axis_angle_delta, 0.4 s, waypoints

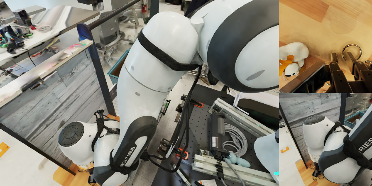R 549 335 130, 0 0 -100, -57 82 0, 23. Camera 313 379 807, 35 -57 -74, -85 -53 0

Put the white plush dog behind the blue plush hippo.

position: 0.0 -1.1 4.4; rotation: 0.13 -0.96 -0.25 0.2; gripper: 2.3
